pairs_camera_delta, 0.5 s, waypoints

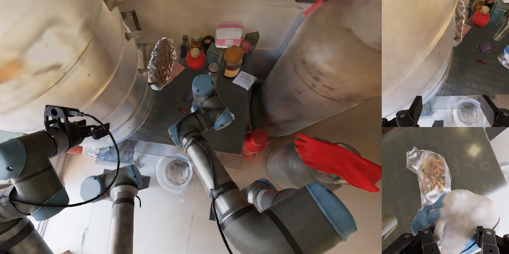R 61 -80 934, 8 23 97, -59 80 -14, 54. L -338 -12 668, 15 -28 95, 98 14 -12, 88. Camera 1573, -8 -23 -97

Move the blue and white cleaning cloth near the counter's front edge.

R: position x=-65 y=+109 z=+97 rotation rx=-1.4 ry=-4.6 rz=-19.1 grip=-40
